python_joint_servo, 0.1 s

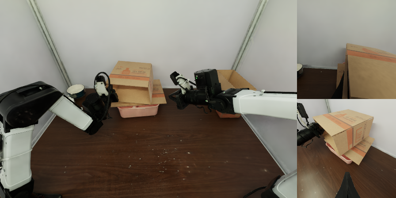R joints 35 90 60 1 -10 -5, 370 -106 200, 61 64 -47, 72 -69 0, 0. L joints -33 119 50 81 -30 -1, 471 198 187, 98 -3 18, -6 -99 13, 2. Camera -113 -14 582, 77 2 -64, 2 -100 0
right.servo_j([0.612, 1.562, 1.047, 0.020, -0.180, -0.088])
right.gripper.move(0.000)
left.servo_j([-0.570, 2.069, 0.868, 1.420, -0.524, -0.014])
left.gripper.move(0.002)

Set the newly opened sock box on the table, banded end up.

left.servo_j([-0.571, 2.002, 0.855, 1.370, -0.526, -0.016])
left.gripper.move(0.000)
